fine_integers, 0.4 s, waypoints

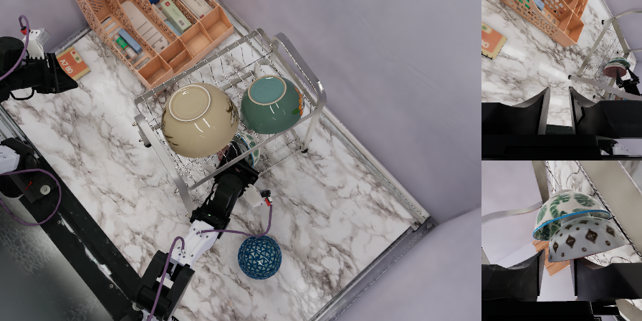R 467 -83 131, 79 42 -46, -51 1 -86, 41. L 250 324 241, 75 -5 -65, 42 -73 54, 35. Camera 222 -401 1592, 16 19 -97, 75 -66 0
46676,-8264,13086,-16382,12901,-5156,4076,24953,32407,24078,24149,9103,10741,3492

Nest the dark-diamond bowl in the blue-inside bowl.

47241,-8080,13916,-16331,12788,-5199,4084,24918,32352,24137,24227,9170,10789,3550
